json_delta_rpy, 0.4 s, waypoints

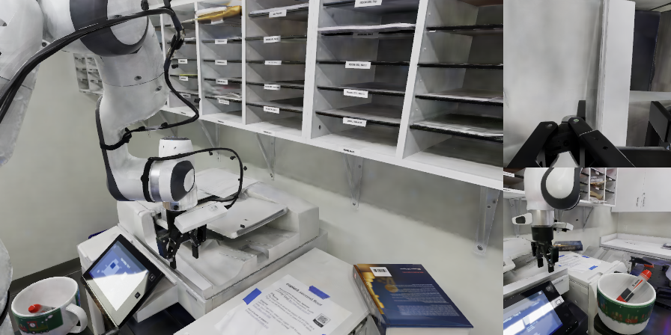R 468 203 62, 0 1 -100, -100 8 0, 67. Camera 7 -466 595, 70 64 -32, 67 -74 -1

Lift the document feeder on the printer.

{"arm": {"position": {"x": 0.7, "y": -0.2, "z": -30.3}, "rotation": {"roll": 0.0, "pitch": 0.4, "yaw": -0.2}, "grip": 0.75}}
